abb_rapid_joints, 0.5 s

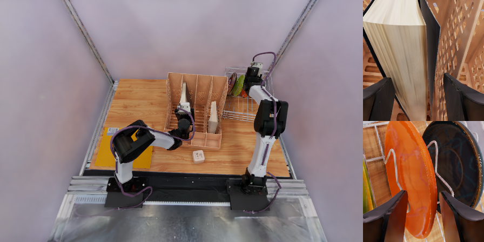R joints -5 129 103 -5 24 1, 601 -421 125, 74 -47 -48, -43 -88 21, 36. L joints -53 112 50 61 -49 -7, 386 2 147, 100 -6 -2, -6 -99 11, 45. Camera -108 12 855, 51 2 -86, 2 -100 -1
T_ROB_R: MoveAbsJ [-4.6,129.2,102.6,-4.9,24.1,1.2], vmax, fine, tool0;
T_ROB_R: g_MoveTo 35.8;
T_ROB_L: MoveAbsJ [-53.0,111.6,50.2,60.8,-49.1,-7.4], vmax, fine, tool0;
T_ROB_L: g_MoveTo 44.9;

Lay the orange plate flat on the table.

T_ROB_R: MoveAbsJ [-5.2,129.3,102.5,-4.5,23.7,1.6], vmax, fine, tool0;
T_ROB_R: g_MoveTo 0.0;
T_ROB_L: MoveAbsJ [-51.6,113.4,53.7,59.7,-47.2,-5.4], vmax, fine, tool0;
T_ROB_L: g_MoveTo 43.8;
